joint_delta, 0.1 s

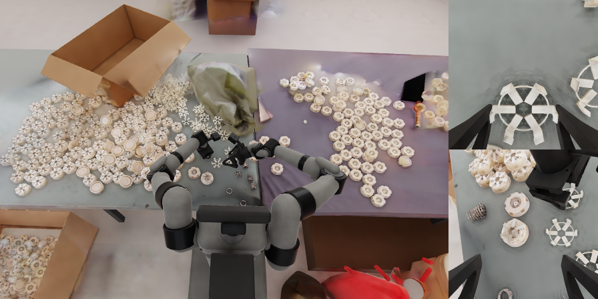R joints -55 43 -70 -99 64 27 -28, 420 19 157, 4 78 -63, 86 -34 -37, 76. L joints -42 23 -49 -73 7 58 -41, 524 140 26, 11 -15 -98, -80 -59 0, 59. Camera -188 19 1233, 52 1 -85, 3 -100 0

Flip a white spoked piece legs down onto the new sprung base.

R532495530535547489454501 L489534500451528513500494
